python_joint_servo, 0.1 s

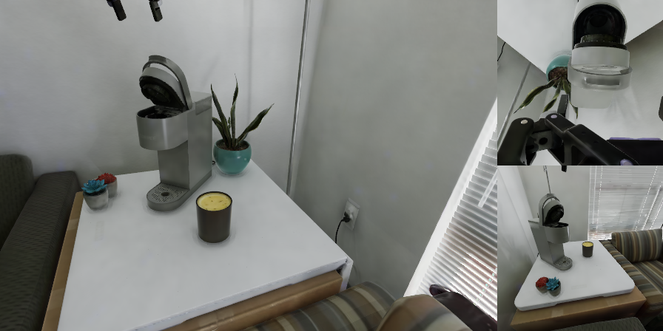R joints 9 24 9 -79 -5 125 2, 749 207 487, 37 8 -93, -27 96 -2, 88. Camera 327 -349 478, 76 47 -44, 55 -84 6
arm.servo_j([0.155, 0.413, 0.150, -1.386, -0.095, 2.190, 0.035])
arm.gripper.move(0.088)

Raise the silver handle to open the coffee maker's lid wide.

arm.servo_j([0.152, 0.411, 0.154, -1.397, -0.093, 2.196, 0.023])
